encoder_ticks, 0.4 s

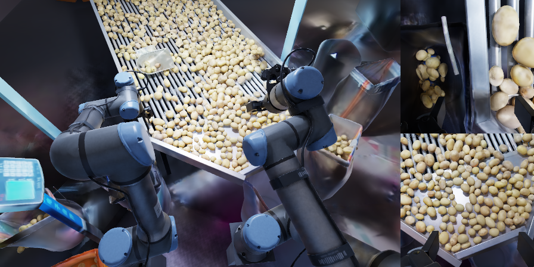R joints -72 -54 -113 -76 82 14, 374 -302 422, 47 1 -88, 3 -100 1, 87. L joints -80 -110 -102 -59 90 -7, 590 221 106, 0 0 -100, 28 -96 0, 77. Camera -132 -37 1064, 55 -4 -83, -9 -100 -1
1233,1436,762,1183,2981,2207,87,1139,800,890,1382,3072,1970,77

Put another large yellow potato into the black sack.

1233,1436,762,1183,2981,2207,88,1044,716,994,1362,3078,1886,78
